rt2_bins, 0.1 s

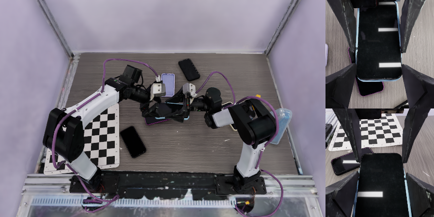R 292 -6 143, 1 100 3, 100 0 -2, 75. L 292 33 153, -1 -82 -57, -100 1 1, 71. Camera -175 -8 956, 50 3 -87, 1 -100 -2

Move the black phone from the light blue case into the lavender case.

0 128 128 128 128 128 128 156 128 127 131 134 128 128 97
